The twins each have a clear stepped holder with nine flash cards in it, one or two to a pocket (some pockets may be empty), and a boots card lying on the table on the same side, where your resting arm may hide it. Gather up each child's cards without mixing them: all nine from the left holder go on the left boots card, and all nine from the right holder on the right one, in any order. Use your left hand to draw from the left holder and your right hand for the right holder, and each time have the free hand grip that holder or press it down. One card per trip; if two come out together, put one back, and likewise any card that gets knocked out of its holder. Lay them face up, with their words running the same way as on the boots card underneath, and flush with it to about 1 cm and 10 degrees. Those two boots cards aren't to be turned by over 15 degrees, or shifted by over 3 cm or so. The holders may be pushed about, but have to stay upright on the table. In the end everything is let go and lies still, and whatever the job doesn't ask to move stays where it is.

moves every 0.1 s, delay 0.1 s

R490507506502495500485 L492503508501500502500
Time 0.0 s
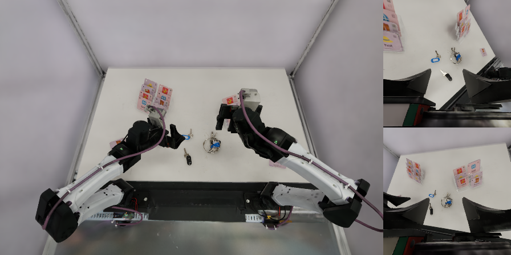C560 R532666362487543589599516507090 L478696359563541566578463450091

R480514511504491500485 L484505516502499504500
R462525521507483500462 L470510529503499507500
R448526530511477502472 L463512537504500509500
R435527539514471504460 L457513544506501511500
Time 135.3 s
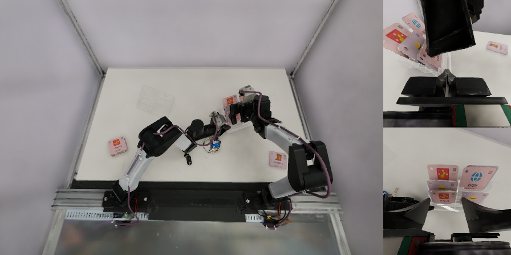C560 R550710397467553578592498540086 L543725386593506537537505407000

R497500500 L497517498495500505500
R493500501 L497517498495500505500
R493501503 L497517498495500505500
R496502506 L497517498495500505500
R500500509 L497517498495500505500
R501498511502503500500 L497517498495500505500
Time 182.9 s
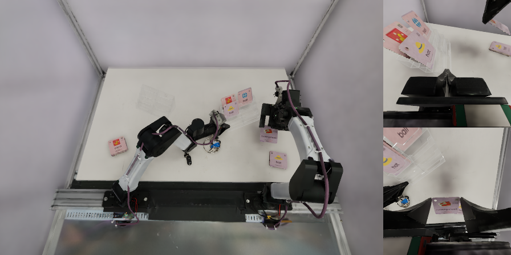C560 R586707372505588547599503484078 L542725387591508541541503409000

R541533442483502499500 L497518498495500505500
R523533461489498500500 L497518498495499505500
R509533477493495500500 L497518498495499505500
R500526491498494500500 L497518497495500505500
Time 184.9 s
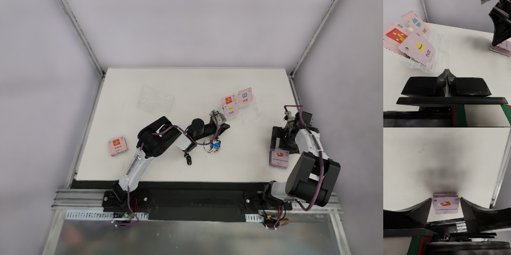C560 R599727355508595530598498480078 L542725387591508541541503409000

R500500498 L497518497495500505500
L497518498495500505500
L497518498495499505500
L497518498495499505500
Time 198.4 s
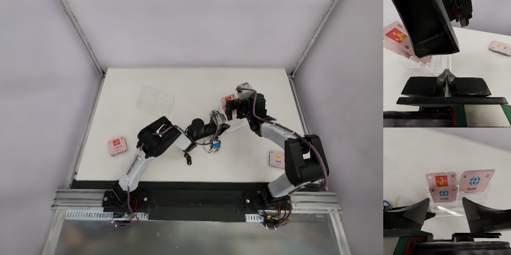C560 R547710403469548582593499536090 L542725387591508541541503409000

R485467514513496505500 L497518498495500505500
R486469512512496505500 L497518497495500505500
R486471510511496504500 L497518498495499505500
R486472510511496504500 L497518498495499505500
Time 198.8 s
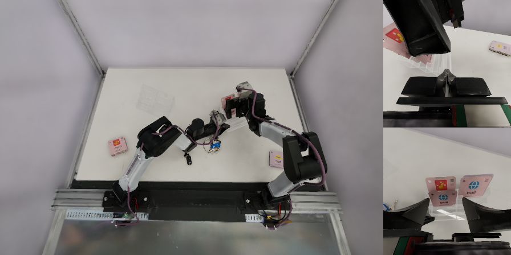C560 R546708406468544584593498536090 L542725387591508541541503409000

R488475509509496504500 L497518498495500505500
R491478507507498503500 L496518498495500505500
R496483506505499502500 L497518498495500505500
R498490503503500501500 L497518497495500505500
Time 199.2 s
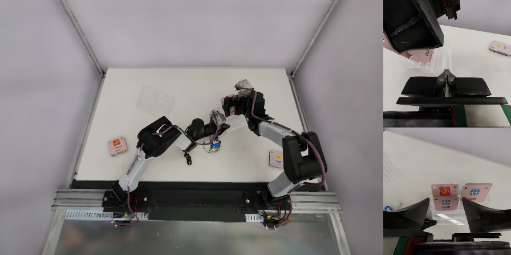C560 R543704407465538585592498539090 L542725387591508541541503409000

R500496500 L497518497495500505500
L497518497495500505500
L497518498495500505500
L497518498495500505500
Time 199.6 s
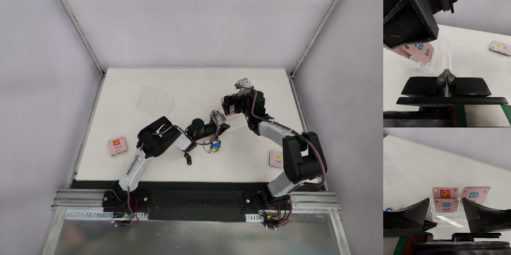C560 R543702408464535586592498539090 L542725387591508541541503409000

L497518498495500505500
L497518498495499505500
L497518498495499505500
L497518497495500505500
R501502499 L497518498495500505500
R501503499 L496518498495500505500
R501503499 L497518498495500505500
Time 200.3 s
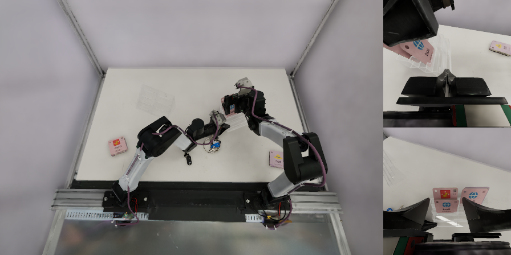C560 R543701408464535587592498539090 L542725387591508541541503409000

R501503499 L497518497495500505500
R502505502502501502500 L497518497495500505500
R503506505505502504500 L497518497495500505500
R503508506505501504500 L497518497495500505500
R503514505503501503500 L497518498495500505500
R504520502 L497518498495500505500
R505526498 L497518498495499505500
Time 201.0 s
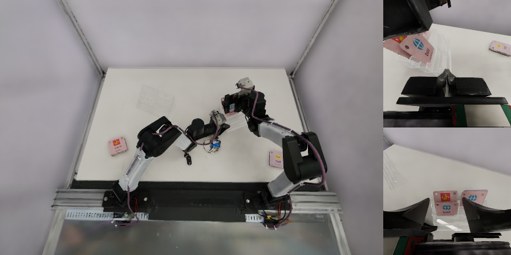C560 R542699410463528589592499538090 L542725387591508541541503409000

R506528495 L497518498495499505500
R506527495 L497518498495500505500
R504522497 L496518498495500505500
R504518498 L497518498495500505500
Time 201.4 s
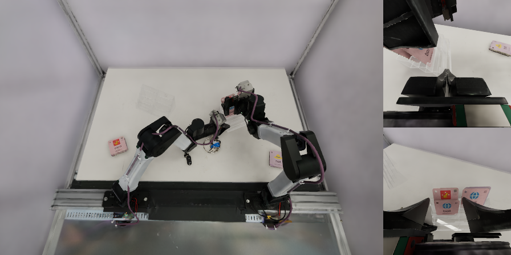C560 R543703408463528589592499538090 L542725387591508541541503409000

R504517499 L497518497495500505500
R504517499 L497518497495500505500
R504518498497500499500 L497518497495500505500
R504519498496500499500 L497518497495500505500
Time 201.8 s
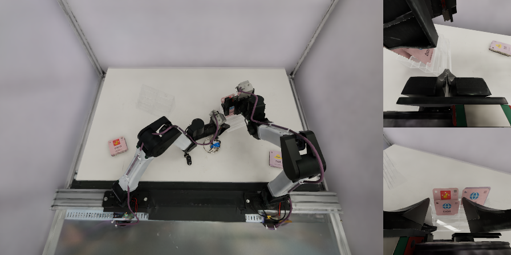C560 R542703408463527589592499538090 L542725387591508541541503409000

R504517498496500499500 L497518498495500505500
R504511499 L497518498495500505500
R503504500 L497518498495500505500
L497518498495499505500
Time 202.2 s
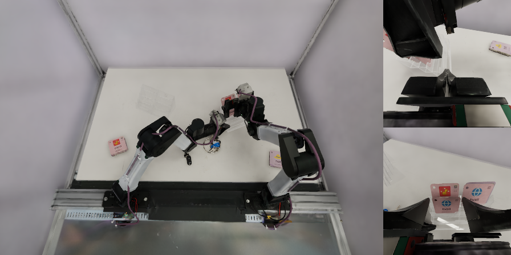C560 R543707408463530588592500538090 L542725387591508541541503409000

L497518498495499505500
L497518497495500505500
L497518498495500505500
R500499500501500500483 L496518498495500505500
R500499500501500500483 L497518497495500505500
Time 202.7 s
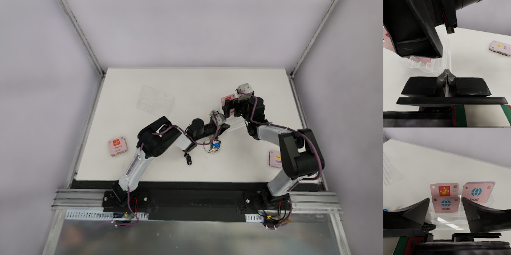C560 R543707408463530588592500539087 L542725387591508541541503409000

R500499500501500500488 L497518497495500505500
R500500500500500500495 L497518497495500505500
R500500500500500500495 L497518498495500505500
R500500500500500500495 L497518497495500505500
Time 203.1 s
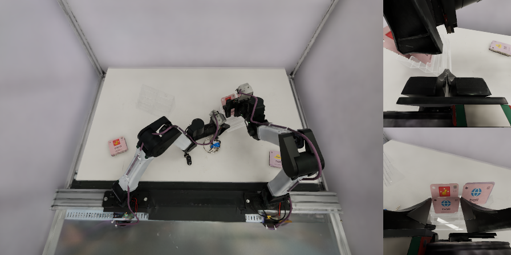C560 R543707408463530588592500539078 L542725387591508541541503409000

R500499500500500500505 L497518498495500505500
R500496501 L497518497495500505500
R498489503 L497518498495500505500
R497483506 L497518498495499505500
R496467509 L497518498495499505500
R495450512 L497518497495500505500
R505432504496504500500 L496518498495500505500
R515421491491507499500 L496518498495500505500
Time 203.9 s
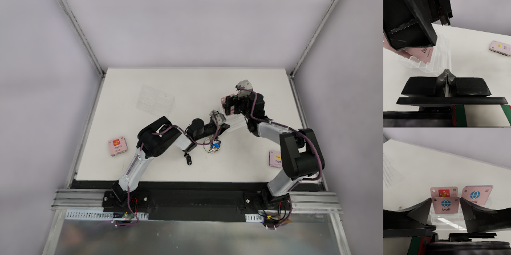C560 R543703410463532587592501538078 L542725387591508541541503409000

R535447465478514497500 L497518497495500505500
R552480446466520496500 L497518497495500505500
R564522431454525495500 L497518497495500505500
R567547424447528495500 L497518497495500505500
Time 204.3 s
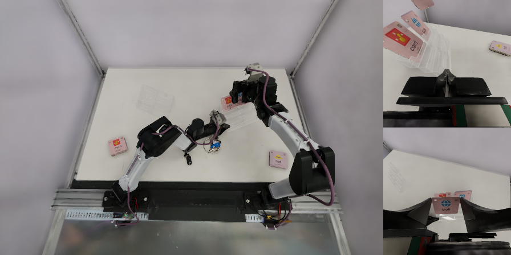C560 R550682406472541587595504530078 L542725387591508541541503409000

R566552419447527495500 L497518498495500505500
R564546416451526495500 L497518498495500505500
R563539418460522495500 L497518498495500505500
R560536420467518495500 L497518498495499505500
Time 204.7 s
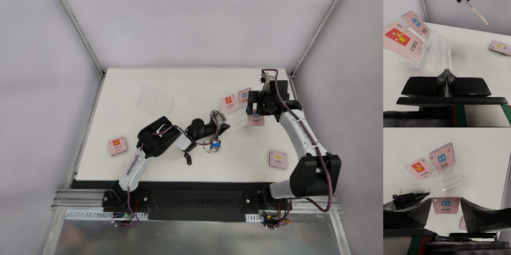C560 R570696387493577563600507502078 L542725387591508541541503409000

R557535421474514496500 L497518498495499505500
R555538419476510496500 L497518498495500505500
R549538426479506496500 L496518498495500505500
R543537435482504497500 L497518498495500505500
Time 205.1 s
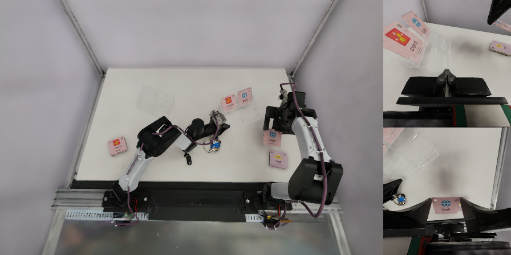C560 R590708368505590542598503481078 L542725387591508541541503409000

R526537454487500498500 L497518497495500505500
R512536469491497498500 L497518497495500505500
R502527486496495498500 L497518497495500505500
R500520497499495498500 L497518497495500505500
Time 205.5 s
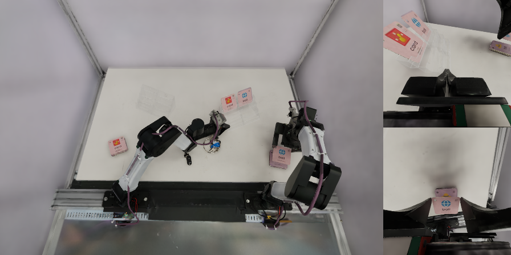C560 R599720354508595529597500475078 L542725387591508541541503409000

R501513500500497498500 L497518498495500505500
R500511500 L497518498495500505500
R499508497 L497518498495500505500
R499504496498498500500 L497517498495499505500
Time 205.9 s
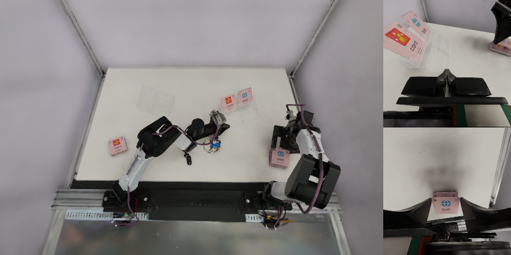C560 R600725354509595531597499477078 L542725387591508541541503409000

R498502496497498500500 L497518497495500505500
R498502495497498500500 L497518497495500505500
R497502494496498500500 L497518498495500505500
R497501494497498500500 L497518497495500505500
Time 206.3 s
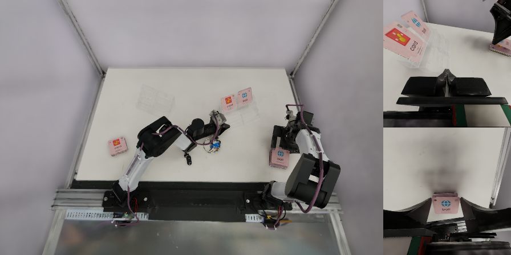C560 R600725355509594532597498477078 L542725387591508541541503409000

R497501494497498500500 L497518498495500505500
R497501494497498500500 L497518497495500505500
R497501494497499501500 L497518498495500505500
R497501495 L497518498495499505500
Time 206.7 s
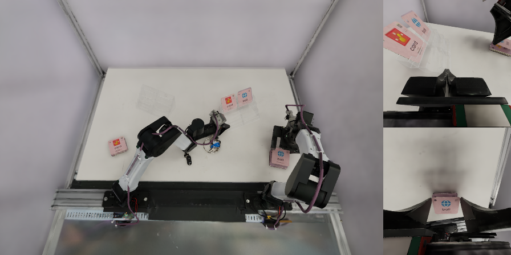C560 R600725355509595531598498478078 L542725387591508541541503409000

R498501496 L497518498495500505500
R499500498 L497518498495500505500
L497518497495500505500
L497518497495500505500
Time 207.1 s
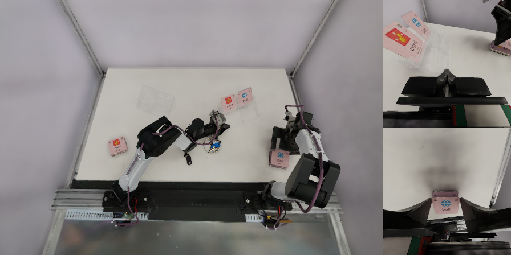C560 R599726353508595529598498479078 L542725387591508541541503409000

L497518498495500505500
L497518498495500505500
R500499502500500499514 L497518497495500505500
R500500501500500499507 L497518497495500505500
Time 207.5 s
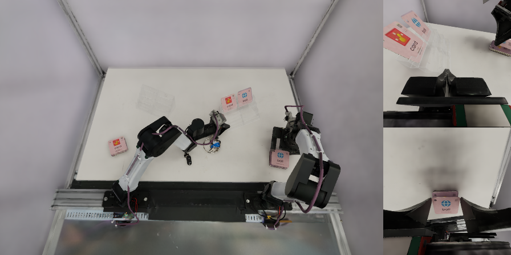C560 R599726353508595529598498479079 L542725387591508541541503409000

R500500501500500500505 L497518498495499505500
R501499501 L497518498495499505500
L497518498495500505500
R502499501 L496518498495500505500
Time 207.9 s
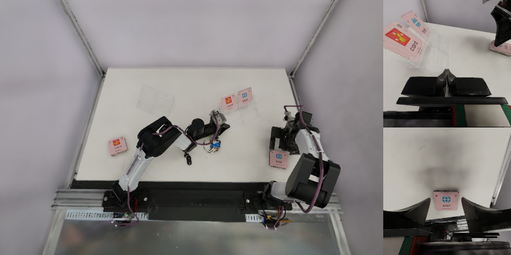C560 R599726353508595529598498480085 L542725387591508541541503409000

R502499501 L496518498495500505500
R501484502 L497518497495500505500
R501469503 L497518497495500505500
R491454521507496500500 L497518497495500505500
R482447538514491500500 L497518497495500505500
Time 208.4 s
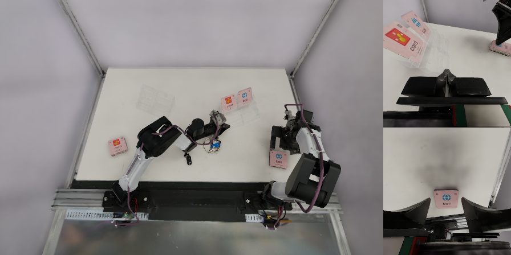C560 R598724353507596527598499480085 L542725387591508541541503409000

R468450554519485500500 L497518498495500505500
R459454565523482502500 L497518498495499505500
R455458573526481503500 L497518498495499505500
R455461582528481504500 L497518498495500505500
